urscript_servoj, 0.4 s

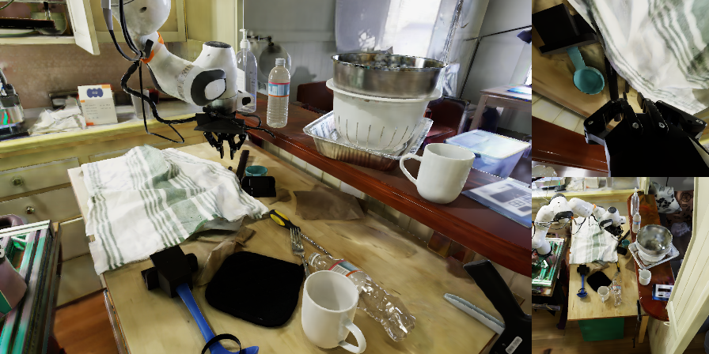R joints -2 27 27 -116 -9 152 -28, 584 290 66, 12 20 -97, -83 55 1, 29. Camera 285 -588 467, 40 79 -46, 90 -43 4
servoj([-0.0282, 0.4784, 0.4677, -2.0240, -0.1608, 2.6545, -0.4864])
rq_move(169)

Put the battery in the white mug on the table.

servoj([-0.0049, 0.4993, 0.4459, -1.9859, -0.1709, 2.6444, -0.4784])
rq_move(167)
